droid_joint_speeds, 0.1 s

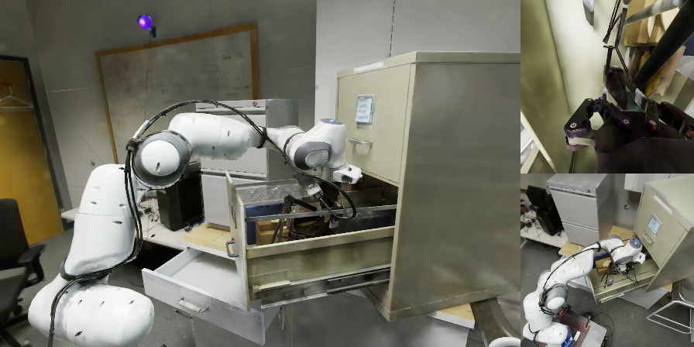R joints 16 24 -52 -88 30 110 4, 639 -274 277, 22 6 -97, 68 71 20, 60. Camera -192 -533 662, 82 52 -25, 53 -85 -3

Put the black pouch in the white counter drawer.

[-0.26, 0.21, 0.12, 0.14, 0.27, -0.27, -0.03, 0.25]
